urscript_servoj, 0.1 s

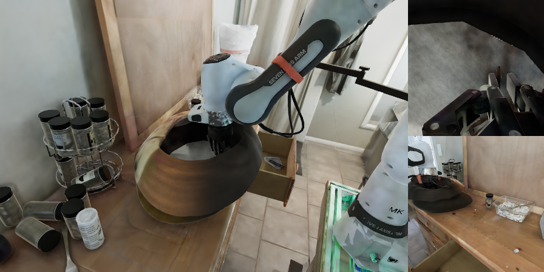R joints -24 3 29 -141 -11 137 -44, 449 25 314, -9 -13 -99, -85 52 1, 18. Camera 240 594 789, 37 -76 -53, -88 -48 6
servoj([-0.4127, 0.0475, 0.5085, -2.4601, -0.1949, 2.3839, -0.7602])
rq_move(202)

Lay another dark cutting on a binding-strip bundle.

servoj([-0.4086, 0.0851, 0.5060, -2.4538, -0.2304, 2.4288, -0.7011])
rq_move(200)
